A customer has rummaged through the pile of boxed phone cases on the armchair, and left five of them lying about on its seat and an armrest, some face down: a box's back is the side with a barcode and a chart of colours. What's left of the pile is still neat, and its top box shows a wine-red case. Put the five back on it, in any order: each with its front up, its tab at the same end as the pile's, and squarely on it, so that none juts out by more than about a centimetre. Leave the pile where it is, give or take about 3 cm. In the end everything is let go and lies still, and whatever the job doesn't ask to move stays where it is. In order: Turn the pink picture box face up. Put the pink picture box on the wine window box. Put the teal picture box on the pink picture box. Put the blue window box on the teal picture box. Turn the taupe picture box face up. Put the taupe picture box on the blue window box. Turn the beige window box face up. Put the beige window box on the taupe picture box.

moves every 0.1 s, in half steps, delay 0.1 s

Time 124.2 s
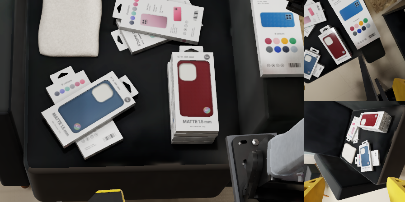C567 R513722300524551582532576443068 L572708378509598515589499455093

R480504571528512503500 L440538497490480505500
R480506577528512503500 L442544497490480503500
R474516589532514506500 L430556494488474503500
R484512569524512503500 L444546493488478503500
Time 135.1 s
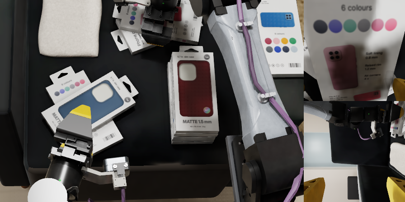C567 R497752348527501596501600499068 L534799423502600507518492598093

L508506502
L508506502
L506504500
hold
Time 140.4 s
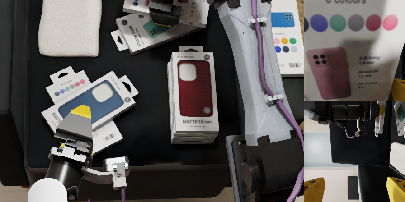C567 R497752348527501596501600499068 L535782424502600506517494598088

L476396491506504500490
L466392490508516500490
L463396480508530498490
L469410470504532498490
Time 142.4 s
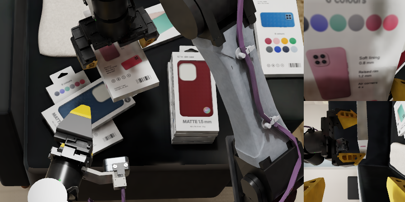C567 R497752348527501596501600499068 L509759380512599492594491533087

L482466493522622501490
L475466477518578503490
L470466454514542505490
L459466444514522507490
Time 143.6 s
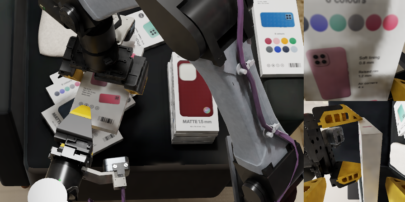C567 R497752348527501596501600499064 L505758365513599493595486474087

R500500500500500500486 L475472487510504508490
R500500500500500500488 L475472487510504508490
R500500500500500500495 L479472485510504508490
L481472485508504508490
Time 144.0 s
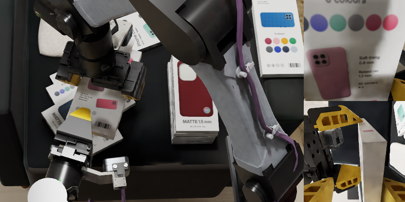C567 R497752348527501596501600498047 L504757362513599494595486473087

L483474489508504508490
L482474497508504508490
L484474499508504508490
L484474499508502508490
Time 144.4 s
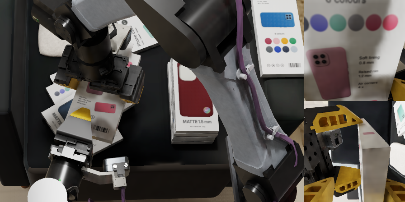C567 R497752348527501596501600498046 L503757361513599493595486473087

L484474499508502508490
L484474499508502508490
L486476501508502508490
L490484503506502506490
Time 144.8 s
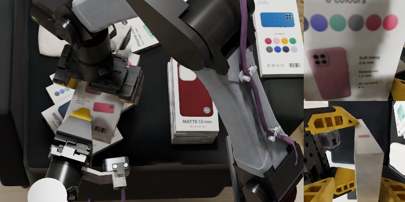C567 R497752348527501596501600498046 L502755360511599495595488472087

L496494502
hold
hold
hold
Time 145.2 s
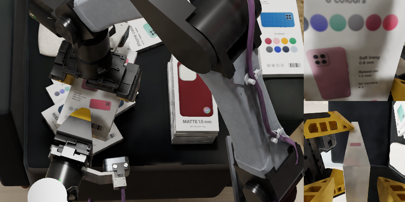C567 R497752348527501596501600498046 L501754361509600497595491471087

R500500500500500500493
R500500500500500500493
R500500500500500500486
R500500500500500500486
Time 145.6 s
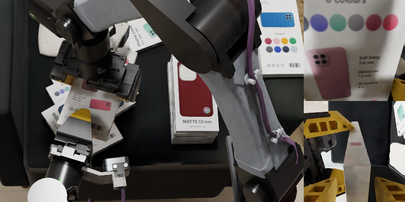C567 R497752348527501596501600498037 L501754361509600497595491471088

R500500500500500500486
R500500500500500500486
R500500500500500500486
R500500500500500500489
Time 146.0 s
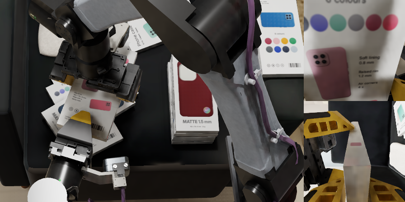C567 R497752348527501596501600498017 L501754361509600497595491471088

R500498500502500502492
R502498500502500502494
R500498500502500502494
L502502500500500500514
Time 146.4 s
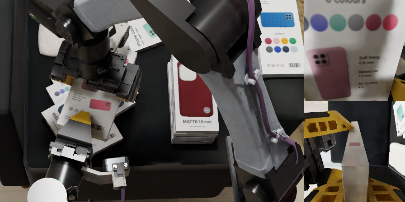C567 R497752348527502596501600498015 L501754361509600497595491471087

L502502500500500500506
L502502500500500500505
hold
hold
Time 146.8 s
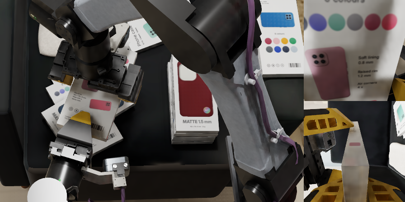C567 R497752348527502596501600498015 L501754361509600497595491471092

hold
L500490500
L500480502
L500470500
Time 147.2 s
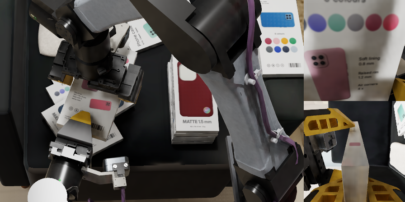C567 R497752348527501596501600499015 L501754361509600497595491471092

L500458500
L502442500500500502500
L504434500500500504500
L506436500500500506500
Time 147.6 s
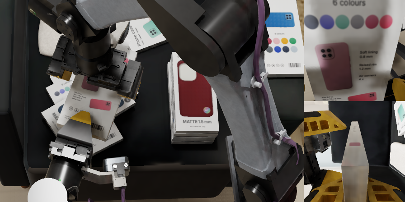C567 R497752348527501596500600499015 L500749361507600499595493471092

L508454498
R500500500495500482490 L512466499
R500502500490500467490 L518476501494498498500
R500502500486500459490 L518474505496498500500
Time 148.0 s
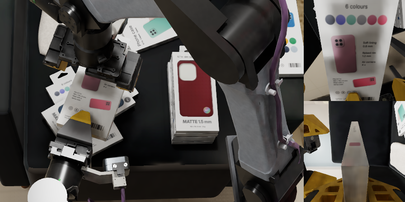C567 R497752348527501596503600498015 L499743362503600501596497471092

R500502500486500457490 L515470513
R502502500486500455490 L511468515
R500502500486500455490 L511470513498500502500
R500502500486500455490 L509472512
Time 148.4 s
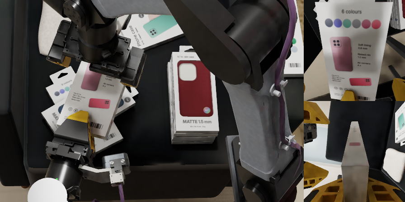C567 R497752348527501596519598493015 L501741363502600500596498472092

R500502500488500461490 L507470514
R500502500478500429490 L503472512
R500502500469500396490 L501476510
R500502500461500366490 L499478510
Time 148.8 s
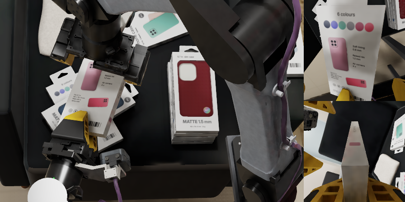C567 R497752348527501596541590487015 L502740363502600500596498471092

R500502500455500352490 L499478512
R500502500454500343490 L497478512
R502502500452502339490 L497478512
R502502500452502337490 L497480510
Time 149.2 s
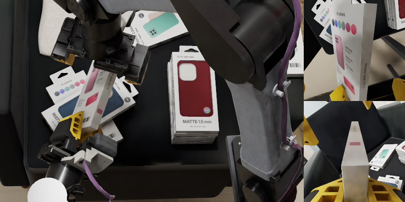C567 R497752348528501596587542474015 L502739364502600499596498472092

R500504500450500335490 L498486506
R502508498450500335490 L500494502
R502512496448500335490
R502512496462502378490
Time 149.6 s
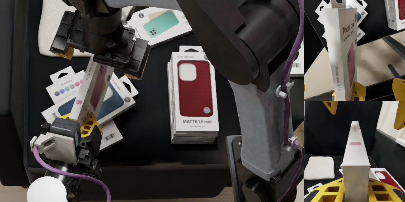C567 R497750349528501596591467474015 L502737365501600500596499472092

R502512496474502423490
R502512498484500457490
R504512498489500475490
R502514498493500484490
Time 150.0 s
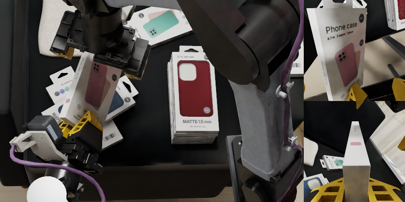C567 R497750349528501596572433479015 L502737365501600499596499472092

R502514496495500488490
R502512496494500492490
R502512498
R502512498
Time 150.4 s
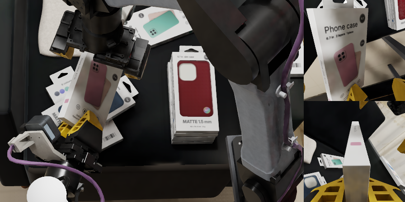C567 R497750349528501596568429480015 L502737365501600499596499472092

R502512498
R502512498
R502512498
R502510498
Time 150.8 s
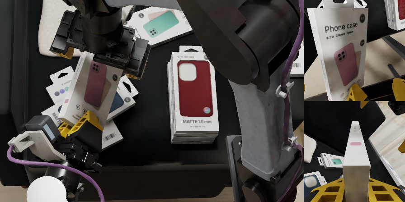C567 R497751349528501596567429481015 L502737365501600499596499472092

R502508498
R502508498
R502506498
R502506498
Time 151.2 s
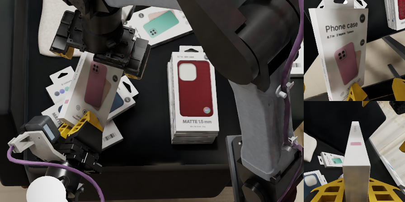C567 R497751349528502596567428481015 L502737365501600499596499472092

R502504498
hold
hold
hold
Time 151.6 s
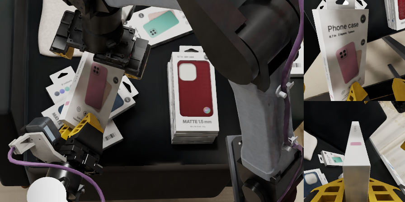C567 R497752348528502596566428482015 L502737365501600499596499472092

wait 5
L490514494
L481524485500500502500
L475548481
L473560479
L479556477498498502500
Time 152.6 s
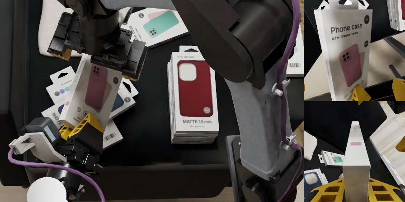C567 R497752348528502596567428482015 L500740365501600500596499471092

L491554478
L501548480
L507550478
L509548476
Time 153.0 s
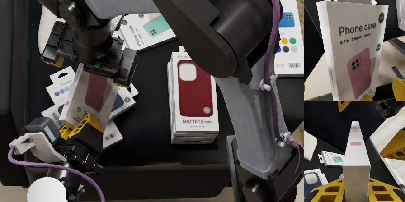C567 R497752348528502596567428482015 L497746365499600500596501472092

L509540478
L511534479
L513530477
L517532475
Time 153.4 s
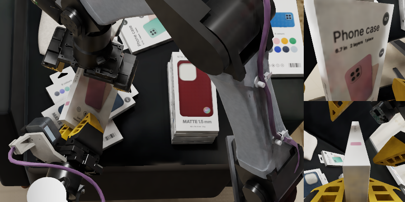C567 R497752348528502596567428482015 L497750364499600501596502472092

L521534475496500496500
L519532475496500496500
L517526477496500496500
L515520479
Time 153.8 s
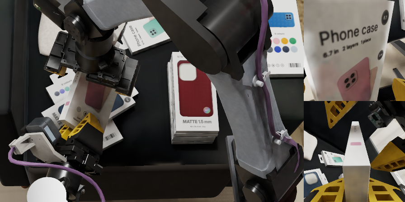C567 R497752348528502596567428482015 L498752364499600501596502472092

L515518481
L515516479496500496500
L517516479494500496500
L513514481494500496500
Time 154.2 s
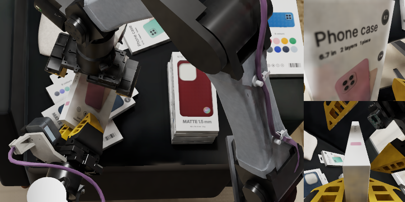C567 R497752348528502596567428482015 L499753363499600501596501472092

L507508488
L502504492
L500500496
L498500498
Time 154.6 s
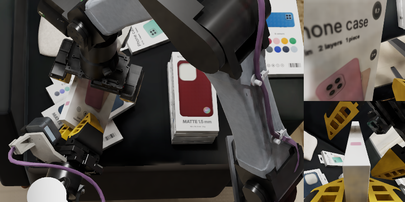C567 R497752348528502596567428482015 L501754361500600499596499472092

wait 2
R498500500493500472490
R500500500485500443490
R498500500474500413490
R500500502469500394490
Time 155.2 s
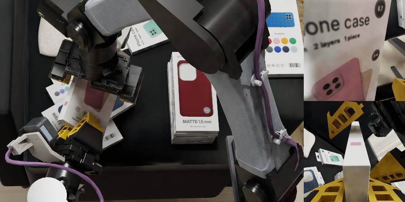C567 R497752348528502596557419484015 L500755361500600498596499472092

R500502500469500394490
R500502502469500396490
R498502500478500427490
R500502500486500453490
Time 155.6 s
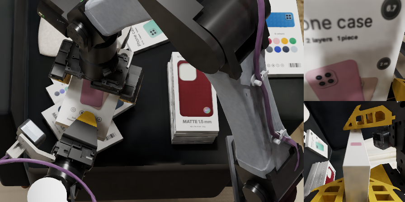C567 R497752348529501596515401497015 L500755361500600498596499472092

R498502500491500474490 L500500500502500500493
R500502502495500484490 L500498500502500500493
R500502500497500490490 L500498500500500500486
R500502502497500490490 L502500500500500498486
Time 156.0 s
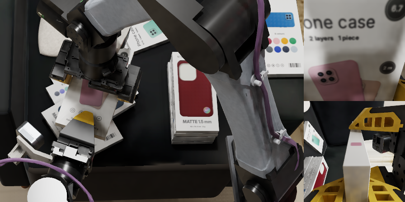C567 R497752348529501596503400500015 L500755361500600499596500472088

R498502500497500490490 L502500500500500498493
R498502502496500492490 L502500500500500498493
R498502502496500492490 L500500500500500498493
R500502502498500492490 L500500500
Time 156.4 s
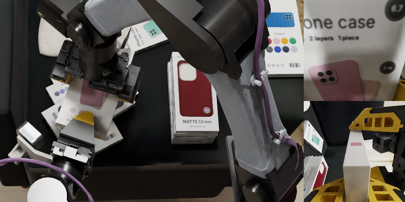C567 R497752348529501596503400500015 L500755361500600499596499472088

R498502502498498492490
R496502502498498494490
R494502502498498494490 L496498502
R494502502 L496498502
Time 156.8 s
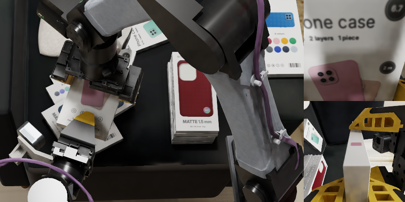C567 R498752348530501595502400500015 L501755361501600499596498471088

R496502502 L496500502
hold
L496500500
R498502502
